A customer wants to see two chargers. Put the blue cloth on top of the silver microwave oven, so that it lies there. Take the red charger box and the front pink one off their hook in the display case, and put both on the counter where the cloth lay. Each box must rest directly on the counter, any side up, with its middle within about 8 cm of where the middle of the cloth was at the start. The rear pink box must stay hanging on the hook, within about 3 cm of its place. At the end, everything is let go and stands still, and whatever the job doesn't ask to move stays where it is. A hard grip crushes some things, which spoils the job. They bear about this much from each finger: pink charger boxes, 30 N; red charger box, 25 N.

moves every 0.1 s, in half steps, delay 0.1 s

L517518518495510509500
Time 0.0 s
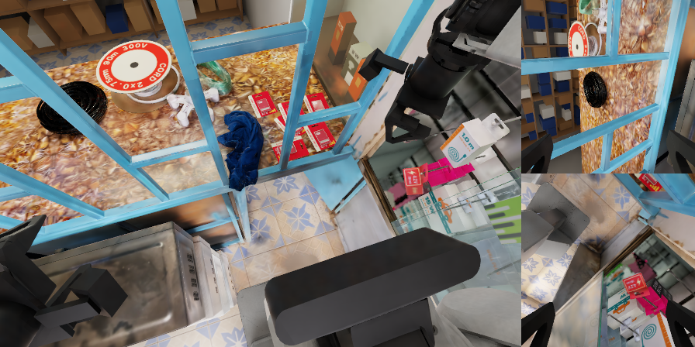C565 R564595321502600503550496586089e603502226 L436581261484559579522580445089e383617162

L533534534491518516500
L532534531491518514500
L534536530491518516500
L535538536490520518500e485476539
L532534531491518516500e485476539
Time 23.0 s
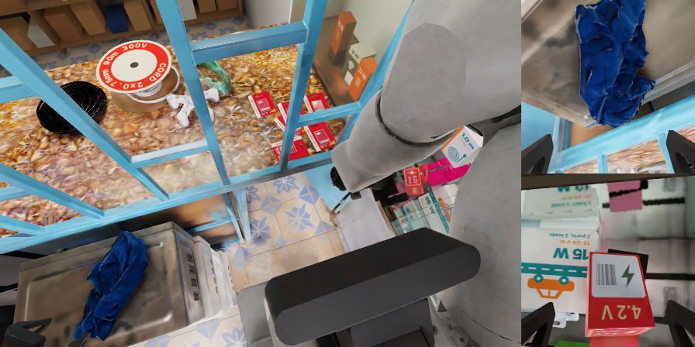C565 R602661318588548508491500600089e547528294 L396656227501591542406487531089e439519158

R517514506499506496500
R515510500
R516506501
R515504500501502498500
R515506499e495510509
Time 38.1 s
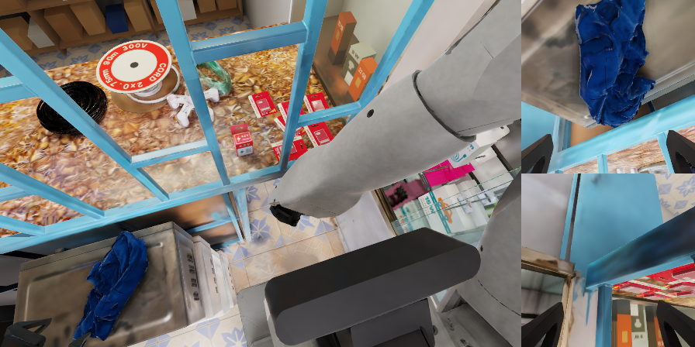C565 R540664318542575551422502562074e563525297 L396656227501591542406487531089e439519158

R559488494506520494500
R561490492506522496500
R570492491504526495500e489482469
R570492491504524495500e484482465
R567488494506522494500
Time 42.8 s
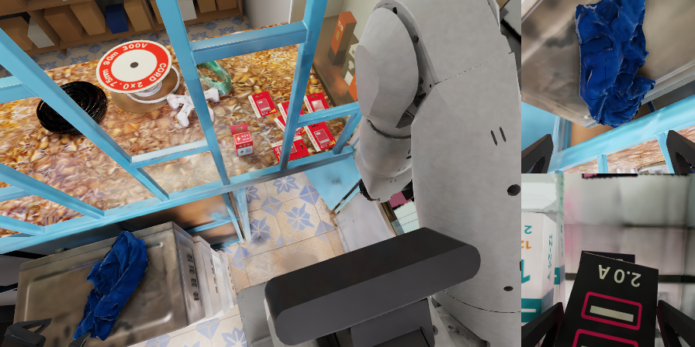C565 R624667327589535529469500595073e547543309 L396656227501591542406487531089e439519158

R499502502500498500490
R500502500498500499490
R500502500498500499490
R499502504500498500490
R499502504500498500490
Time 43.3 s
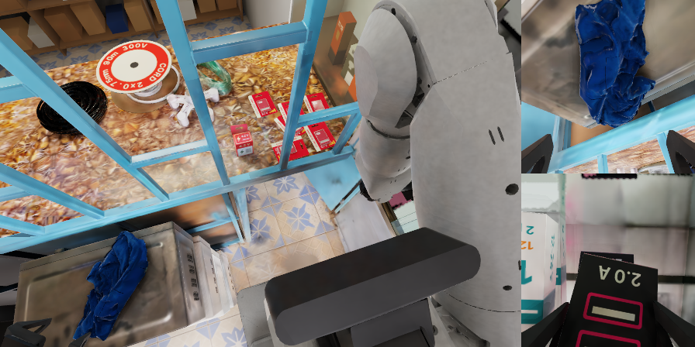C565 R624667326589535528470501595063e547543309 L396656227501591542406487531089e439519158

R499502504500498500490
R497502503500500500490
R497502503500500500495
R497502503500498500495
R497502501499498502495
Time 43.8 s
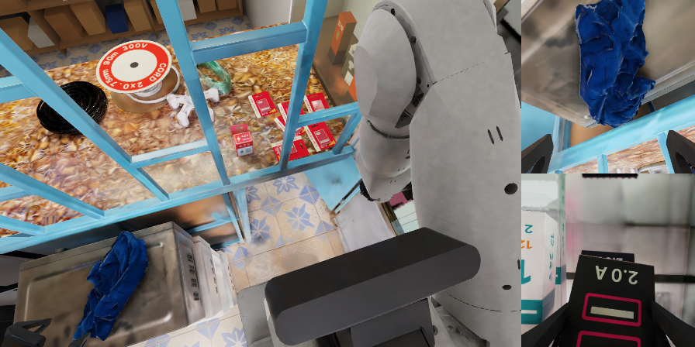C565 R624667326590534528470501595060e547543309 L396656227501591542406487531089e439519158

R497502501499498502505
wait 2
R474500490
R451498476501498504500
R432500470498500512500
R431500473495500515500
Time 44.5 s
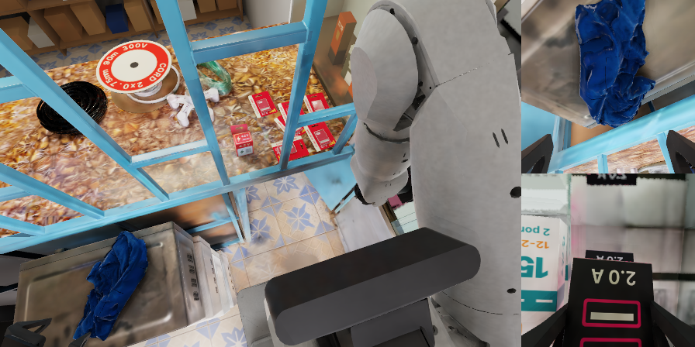C565 R617667323589536529468501595059e545541306 L396656227501591542406487531089e439519158

R430500477497502516505
R428498475495502515500
R450494480496502511500
R472490489497500510500
R486486491498502508500
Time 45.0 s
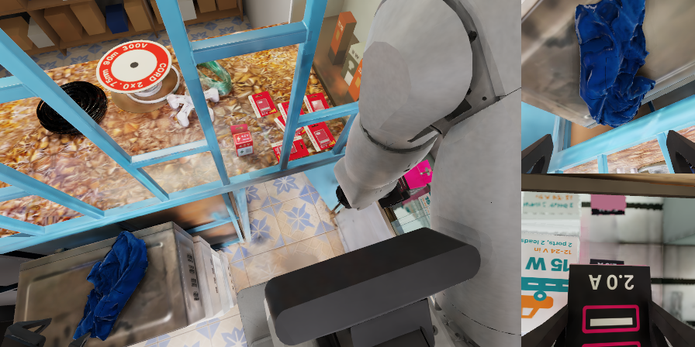C565 R602666320583547529467500594057e544533297 L396656227501591542406487531089e439519158

R490484486498504506500
R478478483498506508500
R474472477496506507500
R484474484498506506500
R487480487501506504500
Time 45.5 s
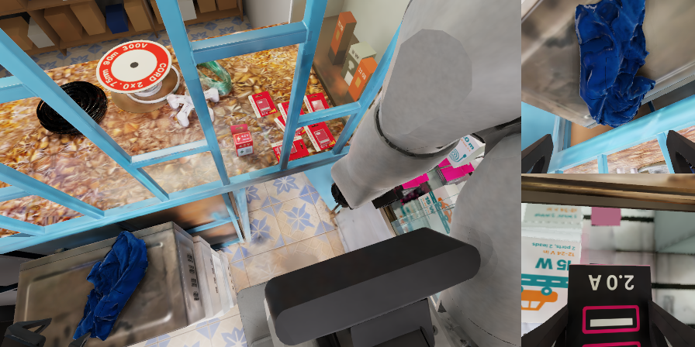C565 R594663318579555528466500594057e546526290 L396656227501591542406487531089e439519158

R485484482499506504500
R485484482499504504500
R492482485499506504500
R497486484499506502500
R499488485497506501500
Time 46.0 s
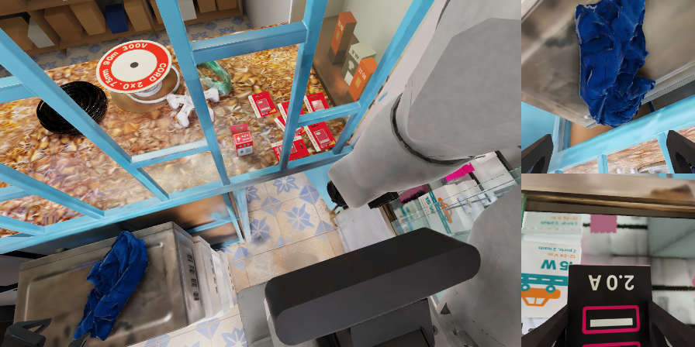C565 R589661316575560528466499594057e549521285 L396656227501591542406487531089e439519158

R499490485498506499500
R498488487500506500500
R496490486499506502500
R504490487498508499500
R511492487499508497500
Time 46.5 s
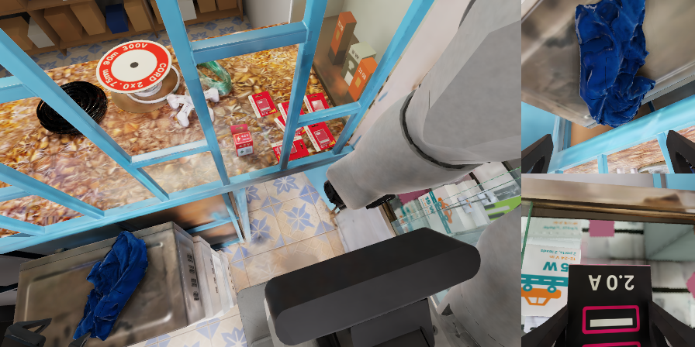C565 R586660315573562527466499594057e550519283 L396656227501591542406487531089e439519158

R512494489499506497500
R511494491501506498500
R511494491501506496500
R512494489499506496500
R509496492
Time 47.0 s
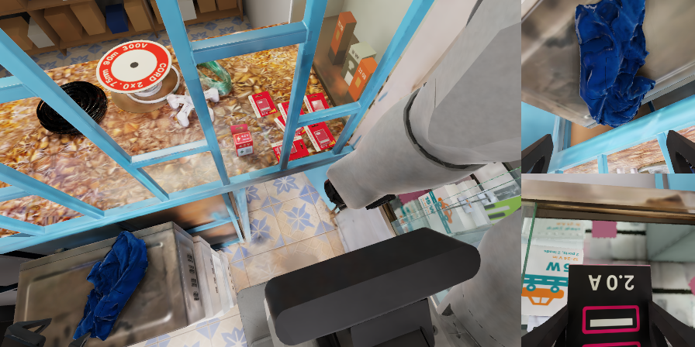C565 R586660314574562526467500594057e551519282 L396656227501591542406487531089e439519158

R506498496
R504498499
hold
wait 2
R471504505498490506500
R440508510494480513500
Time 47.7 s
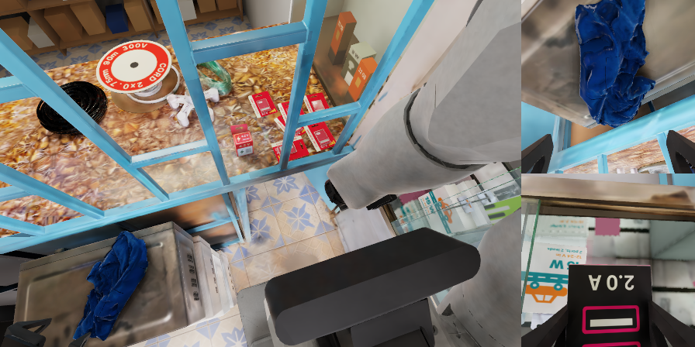C565 R586660314574562526467500595057e551519282 L396656227501591542406487531089e439519158

R437506513494478513500
R440504516494478513500
R433506518491476514500e532492506
R434508516493478515500e536494514
R435508513493480515500
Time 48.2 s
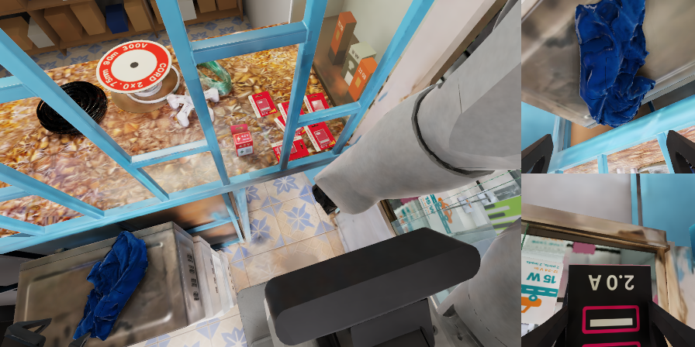C565 R569662317560572535448502585057e553517280 L396656227501591542406487531089e439519158

R430510509492476512500
R432508508493476510500
R435504506495478509500e515500511
R431504499493476508500e518502514
R429506498493476510500
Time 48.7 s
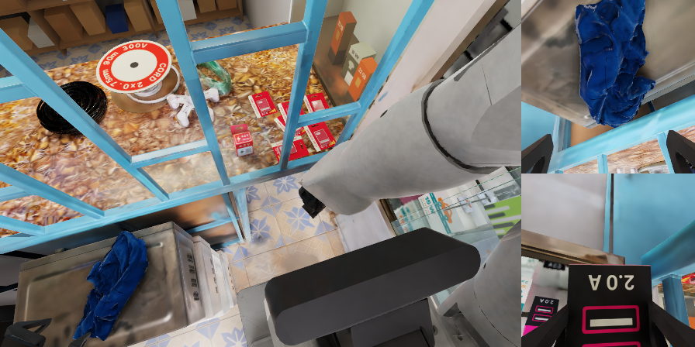C565 R553663318546578542432502573057e555517281 L396656227501591542406487531089e439519158

R433506493494478506500
R430506488494476504500
R424506488494472504500e498510514
R430506488494474504500e501512521
R429506486494476504500
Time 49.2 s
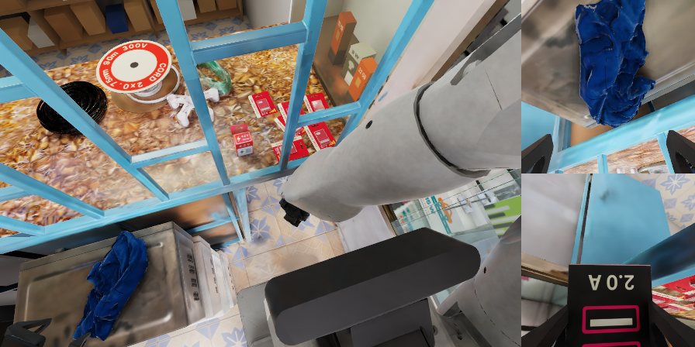C565 R536665315533582546417502556057e554518283 L396656227501591542406487531089e439519158

R428506483494474504500
R423506486497470503500e487512515
R424504488497470501500e491516522
R436506490497478503500
R435504498499474502500
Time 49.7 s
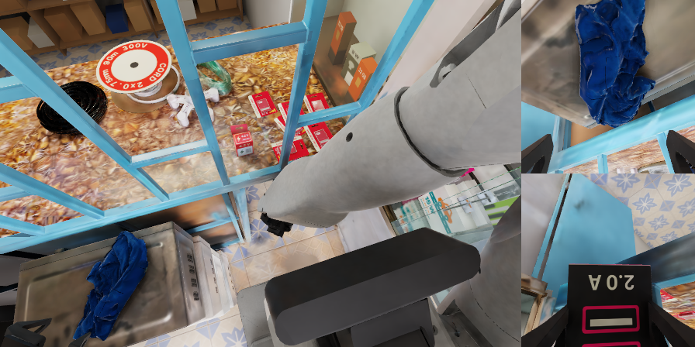C565 R519666311521584550407501537057e552520286 L396656227501591542406487531089e439519158

R427504504502466501500
R449502502502476501500e496518524
R458500512506478500500e506518533
R455502521508472502500
R454502533513466500500
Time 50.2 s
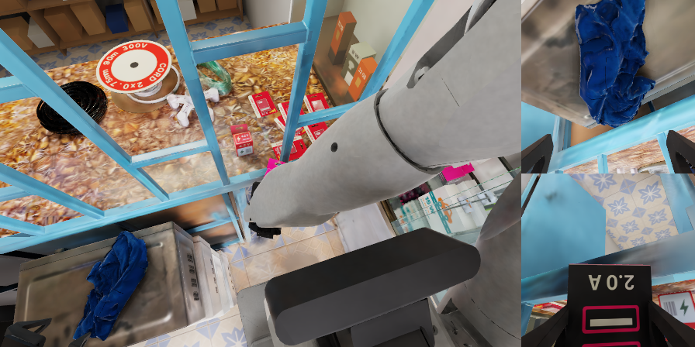C565 R507666314508582557401500513057e549523288 L396656227501591542406487531089e439519158

R452500539517464499500e480514508
R456500547520466498500e487520521
R463504551518470502500
R468512553518472502500
R469512549518474502500e490528530
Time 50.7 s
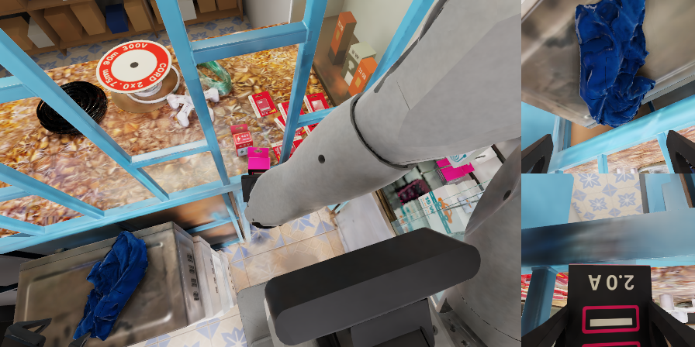C565 R497666326489572569401500484057e546527291 L396656227501591542406487531089e439519158

R473510539514480502500e505532544
R484516531507488504500
R490512530506492502500
R484504524508490502500e511522531
R482504517506490502500e517524537
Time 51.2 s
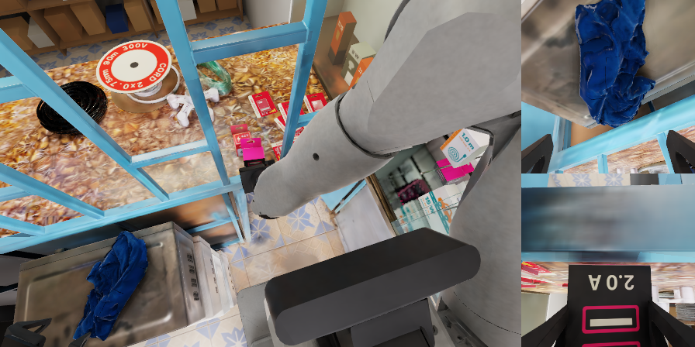C565 R492668335478564574404502471057e544532297 L396656227501591542406487531089e439519158

R491510514503496503500
R497508516504498501500
R491504514504494501500e512516523
R487502513504492501500e519518527
R491504514
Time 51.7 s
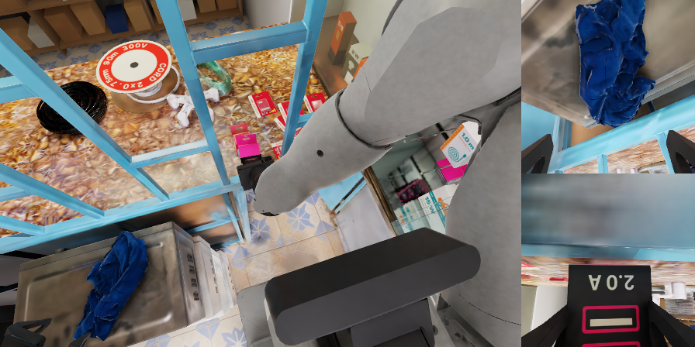C565 R490669338474561575406501466057e546535301 L396656227501591542406487531089e439519158

R497504510
R494500504
R496500501
hold
hold
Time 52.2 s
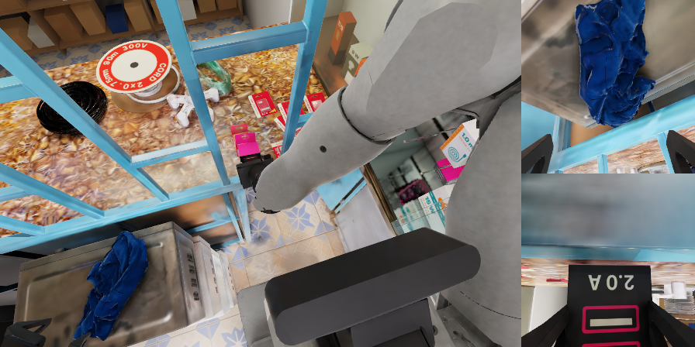C565 R490670339474561575406501466057e548537304 L396656227501591542406487531089e439519158

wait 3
R500506500
R500512500
R499514497
R499516497502498501505e507522525
R498516499e510526528
R503520499
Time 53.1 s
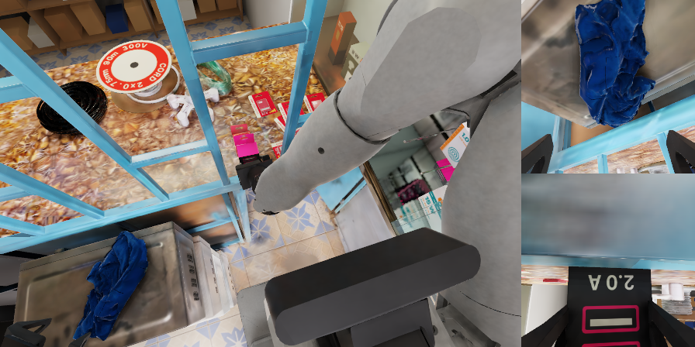C565 R489671340472559576406501465057e548539306 L396656227501591542406487531089e439519158

R500500500500500500500
R500500500
hold
R501504496
R501504498498500499518
R501504498498500499518
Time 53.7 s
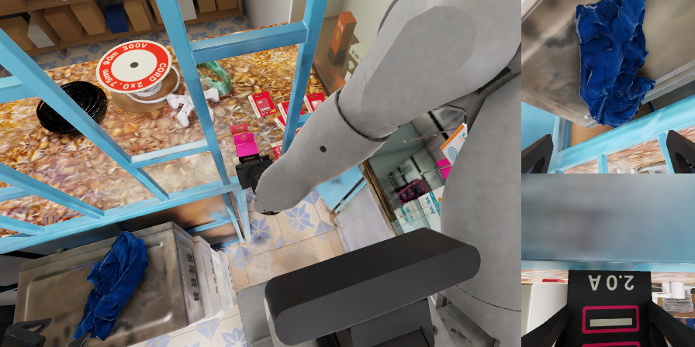C565 R489671340472559576406501465062e548541308 L396656227501591542406487531089e439519158

R501502498500500500512
hold
hold
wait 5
R508486475
R517474449
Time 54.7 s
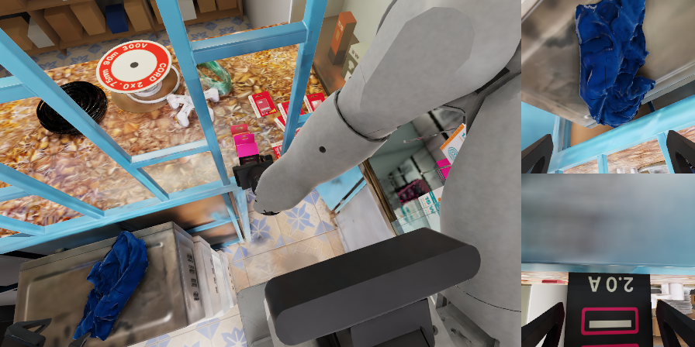C565 R489671339472559576406501465073e549540307 L396656227501591542406487531089e439519158

R523466434498502499500
R516476463e525484495
R522476469492512499500e539486504
R529474461485520500500
R522480463488514498500
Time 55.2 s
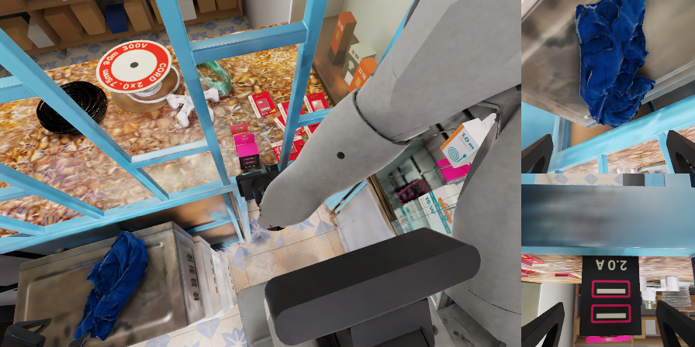C565 R495665326478563574404499472073e553535305 L396656227501591542406487531089e439519158

R522480471489514496500
R528484473485520495500
R520482471485518500500
R515488486492510499500
R514492488492510498500
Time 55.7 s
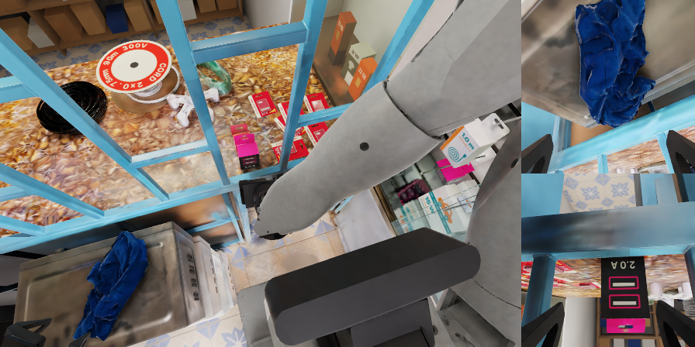C565 R499661319488570570401499484073e561533305 L396656227501591542406487531089e439519158

R516492484492512498500
R512492483492510499500
R511492487494508498500
R512494489494508498500e506488489
R510494489494506498500e504486487
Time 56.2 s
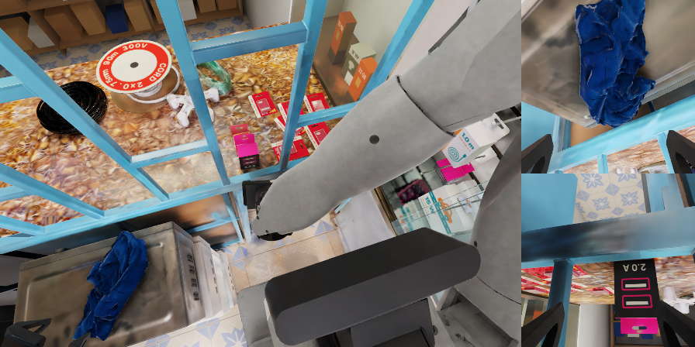C565 R502660316495575566400500493073e564532305 L396656227501591542406487531089e439519158

R508490488494506498500
R506494487494504498500
R504498493
R503498499
hold
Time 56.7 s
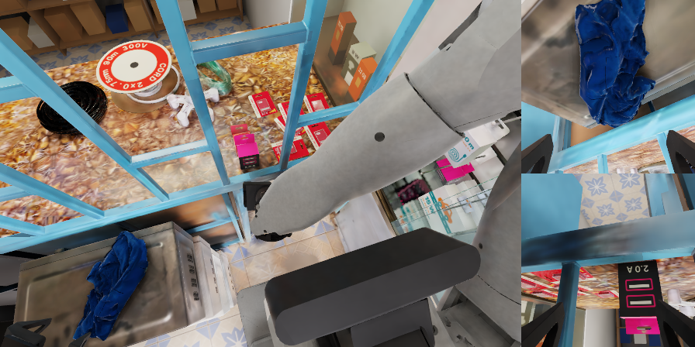C565 R502659314497576564400500495073e565531304 L396656227501591542406487531089e439519158

R504500499
hold
hold
hold
hold
